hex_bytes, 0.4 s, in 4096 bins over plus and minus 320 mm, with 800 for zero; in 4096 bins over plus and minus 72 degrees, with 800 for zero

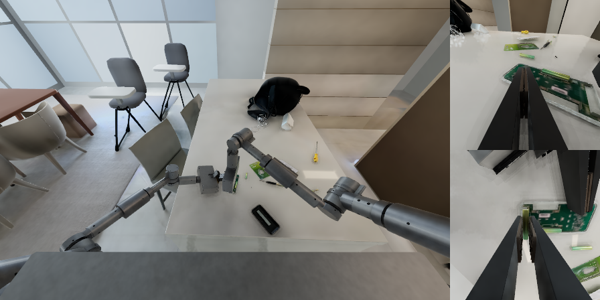R 26 676 414, -1 100 1, 26 0 97, 7. L 16 700 490, 93 28 26, 27 -1 -96, 0. Base. Camera 718, 0 70 71, 100 0 0

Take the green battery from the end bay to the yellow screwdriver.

80882D7FA7FC813809FFF800800800800800800FFF800800800
